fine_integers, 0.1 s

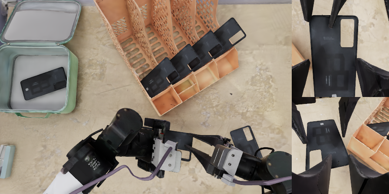R 250 -103 173, 37 90 -25, 93 -35 11, 28. L 241 -40 142, -10 -84 -54, -99 12 -1, 76. Camera 299 1 713, 13 2 -99, -1 -100 -2
24953,-10311,17314,-16624,-12531,-13906,2823,24052,-3981,14242,14978,-16991,8275,7583

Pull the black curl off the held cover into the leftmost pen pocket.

24992,-10288,17336,-16613,-12520,-13912,2810,24153,-3932,13942,15115,-16995,8140,5949
